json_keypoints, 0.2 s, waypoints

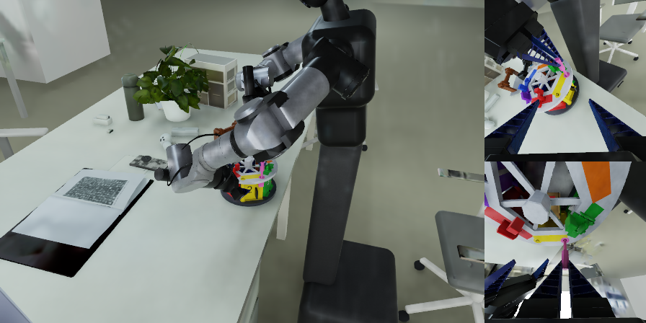R 185 172 165, -22 45 -87, -90 -44 0, 13. L 238 249 144, -37 -77 -52, -72 59 -37, 102. Camera -52 1177 834, 25 -80 -54, -96 -29 0
{"right": {"points": [210.7, 118.1, 269.1, 199.6, 179.4, 165.3, 169.5, 164.9, 165.3]}, "left": {"points": [282.4, 342.0, 206.0, 194.7, 285.1, 121.3, 282.2, 213.2, 167.0]}}

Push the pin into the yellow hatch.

{"right": {"points": [210.7, 118.1, 265.9, 193.5, 176.5, 162.0, 175.5, 167.8, 162.0]}, "left": {"points": [282.6, 342.0, 205.9, 194.3, 285.4, 121.1, 282.5, 212.8, 167.2]}}
